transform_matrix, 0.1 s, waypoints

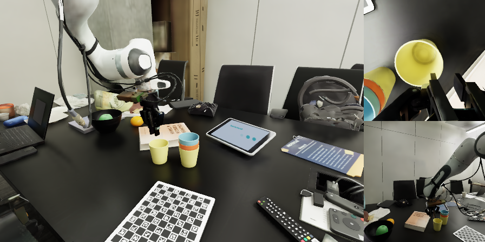R 659 128 111, -1 -14 -99, 17 98 -14, 30. Camera 157 -366 427, 76 54 -36, 58 -82 -1
matrix: -0.985 0.170 -0.009 0.659 0.169 0.975 -0.141 0.128 -0.016 -0.141 -0.990 0.111; gripper: 0.030

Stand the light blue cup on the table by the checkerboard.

matrix: -0.986 0.163 -0.030 0.674 0.165 0.976 -0.142 0.073 0.006 -0.145 -0.989 0.143
